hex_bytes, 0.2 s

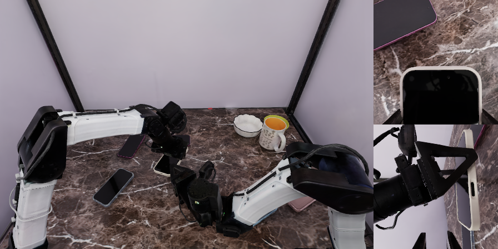R -45 525 401, -49 11 86, 11 99 -6, 24. L -53 576 518, 23 92 32, 90 -8 -42, 75. Camera 666, -1 64 76, 100 1 0

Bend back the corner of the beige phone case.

800800800800800800C237FA80B8018067FA7FF69A
